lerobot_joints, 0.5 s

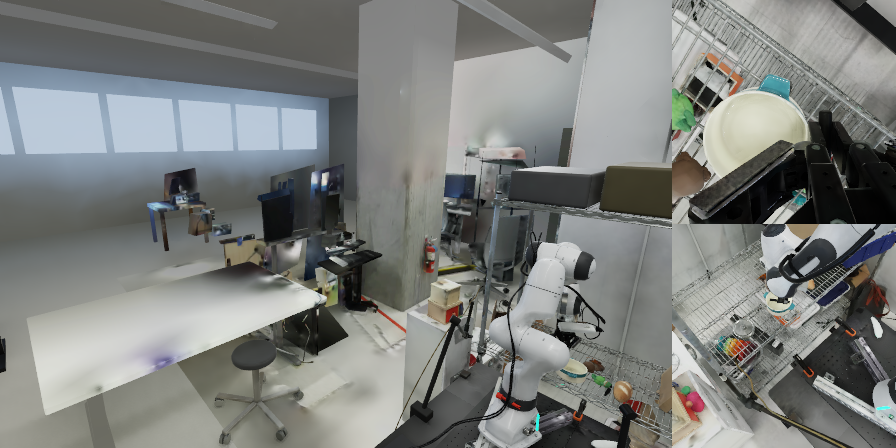R joints 0 22 5 -124 -11 143 -27, 548 34 115, -5 -9 -99, -65 76 -3, 9. Camera -1171 -425 1085, 59 77 -24, 79 -61 0
{"j1.pos": -0.1, "j2.pos": 22.4, "j3.pos": 4.7, "j4.pos": -123.9, "j5.pos": -11.5, "j6.pos": 143.1, "j7.pos": -26.8, "grip.pos": 10}

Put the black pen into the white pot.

{"j1.pos": -3.5, "j2.pos": 42.5, "j3.pos": 3.6, "j4.pos": -107.5, "j5.pos": -11.7, "j6.pos": 145.9, "j7.pos": -33.7, "grip.pos": 0}
